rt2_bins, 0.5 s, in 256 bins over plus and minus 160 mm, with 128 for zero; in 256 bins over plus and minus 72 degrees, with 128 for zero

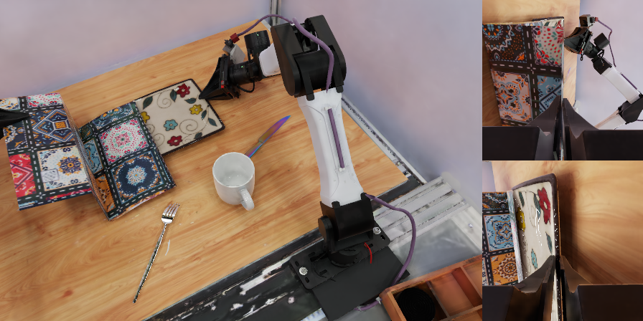R 526 -244 21, 54 75 -39, -1 -46 -89, 7. L 534 165 155, 43 -85 -30, 1 -33 95, 2. Camera -147 -38 721, 51 -23 -83, -46 -89 -4

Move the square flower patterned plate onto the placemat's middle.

0 137 82 128 128 128 132 255 127 176 123 128 128 128 255
